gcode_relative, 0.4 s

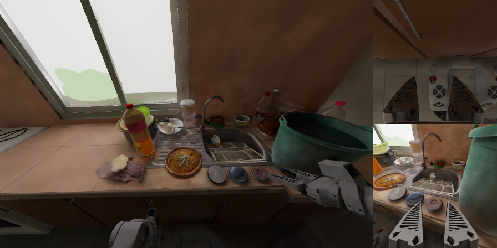R 326 -361 107, 75 24 -62, 31 -95 0, 80. L 198 228 -303, 17 1 -98, 0 -100 0, 119. Base. Camera 50 28 556, 84 4 -55, 2 -100 -3

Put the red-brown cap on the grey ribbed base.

M2
